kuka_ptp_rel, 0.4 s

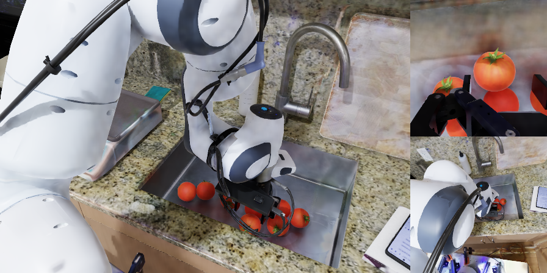R joints -15 28 2 -139 2 167 -13, 457 -110 85, -1 0 -100, 1 100 0, 74. Camera -92 -307 825, 66 41 -63, 53 -85 0

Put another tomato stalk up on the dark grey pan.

PTP_REL {A1 0.01, A2 4.26, A3 -0.04, A4 1.83, A5 -0.03, A6 2.36, A7 -0.06}
GRIP(73.2)
